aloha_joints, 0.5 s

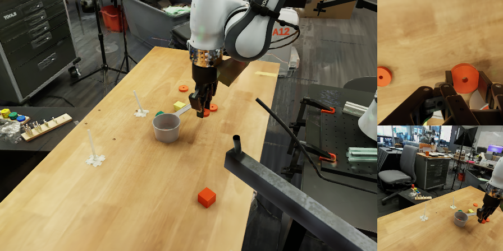R joints 0 24 8 -135 -12 159 28, 503 82 90, 1 0 -100, 18 98 0, 36. Camera 280 808 639, 27 -73 -62, -94 -35 0
[-0.004, 0.418, 0.139, -2.355, -0.203, 2.783, 0.485, 0.40]

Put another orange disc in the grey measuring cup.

[0.053, 0.636, 0.162, -1.929, -0.181, 2.552, 0.494, 0.00]
